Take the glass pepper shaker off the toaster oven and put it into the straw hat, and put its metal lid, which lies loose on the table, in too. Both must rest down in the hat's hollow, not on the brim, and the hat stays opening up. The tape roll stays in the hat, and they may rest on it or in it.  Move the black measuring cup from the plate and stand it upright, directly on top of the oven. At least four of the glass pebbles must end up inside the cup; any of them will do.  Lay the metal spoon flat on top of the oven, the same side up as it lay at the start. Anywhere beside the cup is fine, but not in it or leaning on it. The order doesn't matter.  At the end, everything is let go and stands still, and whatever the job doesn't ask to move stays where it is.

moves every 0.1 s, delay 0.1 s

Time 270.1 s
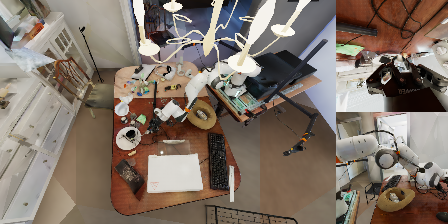C557 R459776377435565460538482409041e587692454

R522488505498496496462
R527490505499497496469
R530490505501497496476
R500500500500500500481
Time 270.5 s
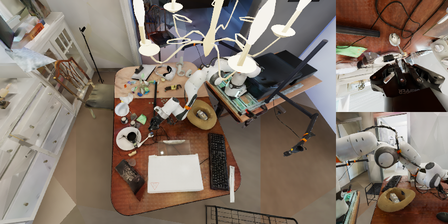C557 R461775380436564457538478410015e585688457

R500500500500500500491
R498501499
R500501498
R501500497
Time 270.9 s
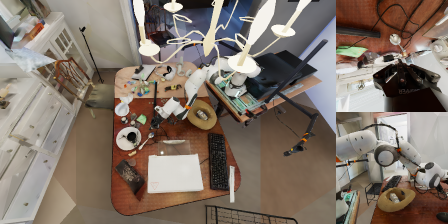C557 R462775381436564457538478410000e585686458

R501499497
R501498497
R501498497
R501499497
R502499497
R502500497
R501500498
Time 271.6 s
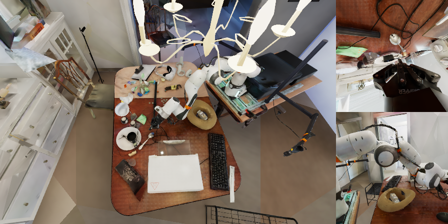C557 R462775380436564457538478410000e585687458

hold
hold
hold
hold
R501504501502497501514
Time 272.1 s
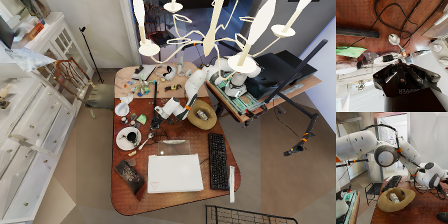C557 R462775380436564457538477410000e585687458

R502507501503494502507
R502510501504491503513
R502513502505489504500
R500514504505488505515
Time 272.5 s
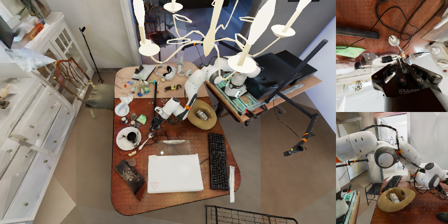C557 R463776379438565455543480412013e585688459

R499515504506487505508
R499514504506487505515
R499513503505487506509
R499513502505487506515
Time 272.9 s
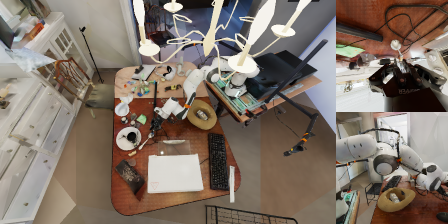C557 R464780380442566451554486417031e583693465

R500514501505488506508
R500514501505488506515
R500514501505488506508
R499513501505488506514
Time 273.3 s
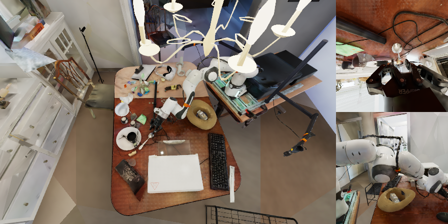C557 R465784380446566448564492424048e583699469

R498513501505488506507
R497517500504492505507
R496520499503495504500e509526489
R496517499502497503500
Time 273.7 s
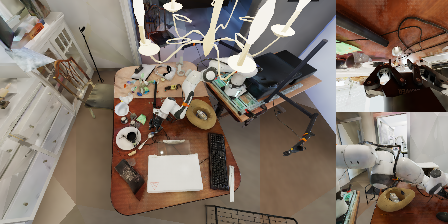C557 R465788380450566445572497431059e584705470

R495517497501498503500
R494514496
R494513496
R494510498e509512481
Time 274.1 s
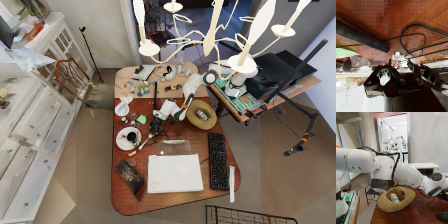C557 R465793379451566444574498433059e586710468

R495509499e509510481
R495507498
R494505499502501503500
R494508500502501502500
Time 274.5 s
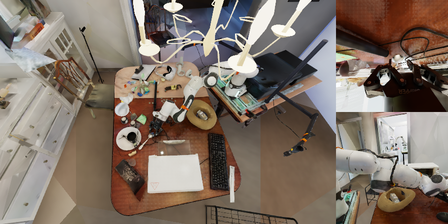C557 R464796378451566443574497432059e588713463

R495510501502500502500
R495507500503500502500
R496503500503500503500
R498503502503499503500
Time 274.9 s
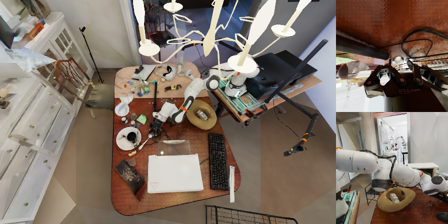C557 R463798377450565443573496432059e590715459

R498503504503500502500
R497503506503500502500
R497502506503500502500
R498501503
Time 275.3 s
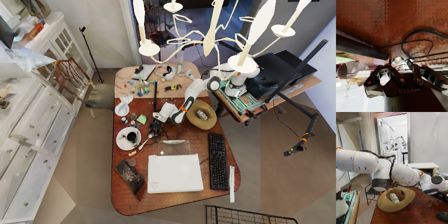C557 R463798377450566444573498432059e591716457

hold
hold
hold
hold
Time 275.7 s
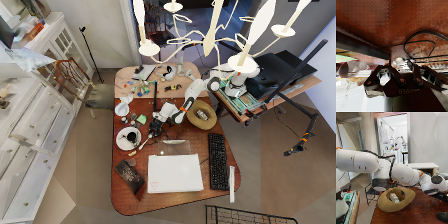C557 R463799378449566445574500432059e592716457

hold
hold
R500501500499501500460
R500501500499501500460
R500501500499500500460
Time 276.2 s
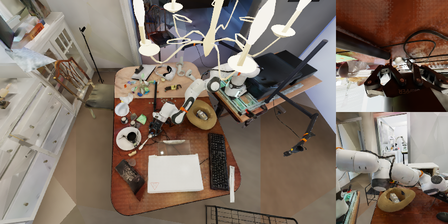C557 R463798378449566445573500432051e592716456

R500502501500500500460
R500502502500500500460
R501502501500500500460
R501502501500500500460
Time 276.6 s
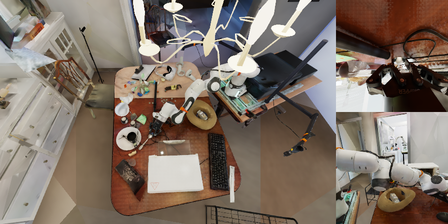C557 R463798378449566445573500432044e592716456

R501502501
R501502501
R501502501
R501502501
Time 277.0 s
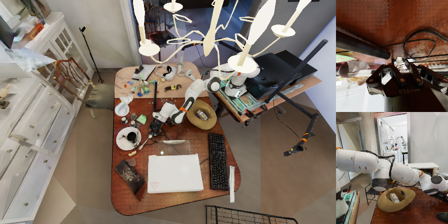C557 R463798378449566445573500432044e592716456

R505501499500501500490
R510500497500502500490
R514500495501504498490
R519500494501504496490
R521500494502504494490
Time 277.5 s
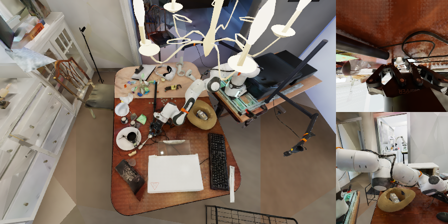C557 R463798378444564447570502429044e591715457

R522501495502504493490
R519501495502503493490
R519501496502503493490
R519501497502503494490
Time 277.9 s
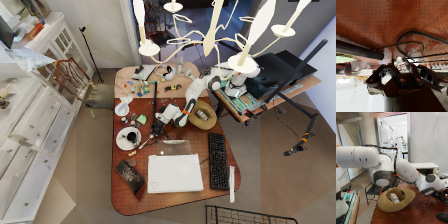C557 R466798377443565450567502425044e589709457

R519501497502503494490
R520501497503504494490
R520501497503504493490
R519501496502503493490
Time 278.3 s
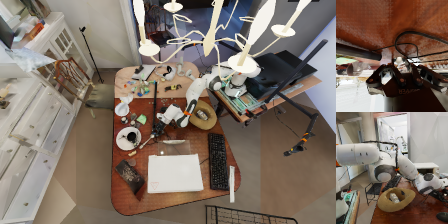C557 R468798377442567455563502422044e588704455

R517501496502502494490
R515501497501501495490
R513501497501500495490
R512501497501500495490
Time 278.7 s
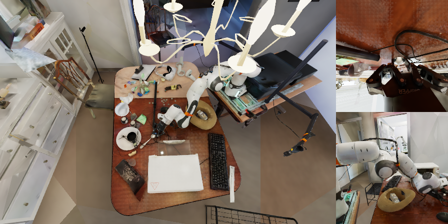C557 R470798377442568456562502421044e588702453

R512501497501500495490
R511501497501500495490
R511501496500499496490
R509502496500499497490
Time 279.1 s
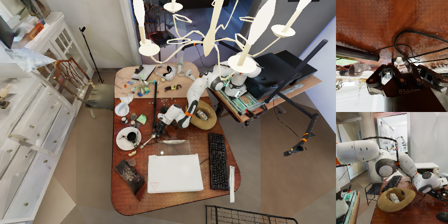C557 R470798377442569457561501421044e588700453

R507502497
R505502498
R503502499
R501502499
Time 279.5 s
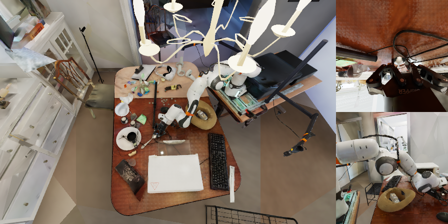C557 R472798377444570457561500421044e588698453

hold
hold
hold
hold
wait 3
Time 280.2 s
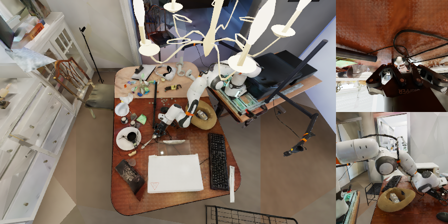C557 R473798377445571456561500421044e588697453

hold
hold
hold
R499501499500500500514
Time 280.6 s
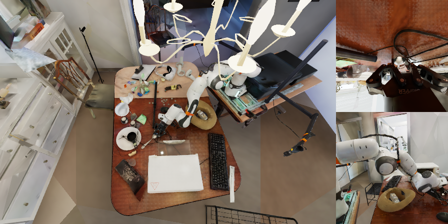C557 R473798377445571456562500421044e588697453

R499501499500500500511
R499501499500500500511
hold
hold
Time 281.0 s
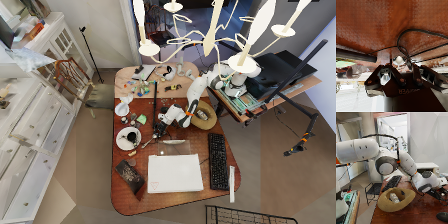C557 R473798377445571456562499421055e588698453

hold
hold
hold
hold
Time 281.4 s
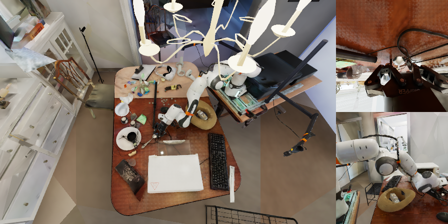C557 R473799377445571456562499421055e588698453

hold
hold
R499499499501499500500
R499500499501498499500
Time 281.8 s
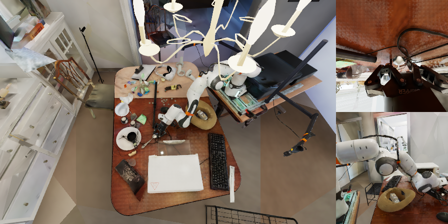C557 R473799376445571456562499421055e588698453

R498500498502497499500
R498500498502497498500
R498500498502497498500
R498501498502497498500
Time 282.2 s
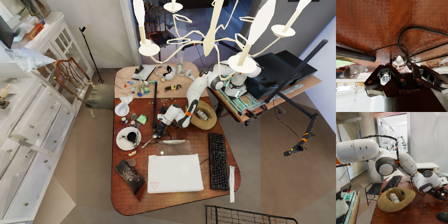C557 R472799376448573456564500423055e588698453

R498500499
hold
hold
hold
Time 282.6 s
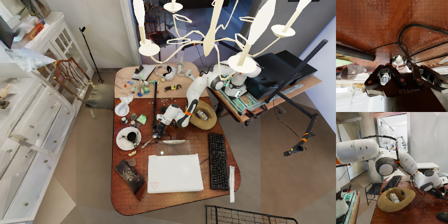C557 R472799375450574456565500424055e588699453

hold
hold
hold
hold
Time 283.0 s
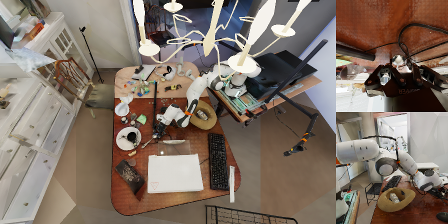C557 R472799375450574456566500424055e588699453

R499500501500500500460
R499500501500500500460
R499501502500500500460
R500502503500500500460
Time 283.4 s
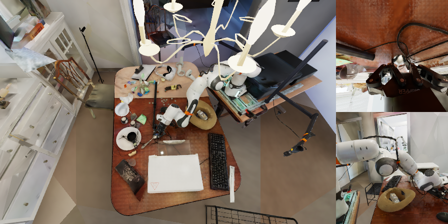C557 R472798375450574456566500425044e588699453

R500502503500500500460
R500502503500500500460
R500502503
R500502503
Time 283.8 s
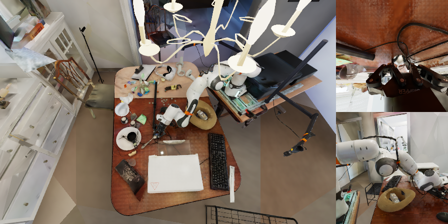C557 R472798374450574456566500425044e588699453

R500502503
R500502503
R500497502
R500493502
R501491501500503500490
R501488500500505500490
R502486498500507500490
R503483497500508500490
R503481495500509500490
